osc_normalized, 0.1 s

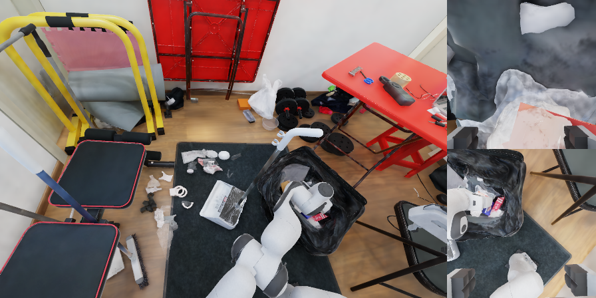R 152 -472 694, 0 0 -100, -76 -64 0, 78. L 450 -474 237, 16 -33 -93, -91 -42 0, 70. Camera 177 237 1203, 56 -21 -80, -17 -98 13

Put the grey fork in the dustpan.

[0.000, 0.000, 0.000, 0.000, 0.000, 0.000, -1.00, 0.001, 0.002, -0.001, 0.000, 0.000, 0.000, -0.79]
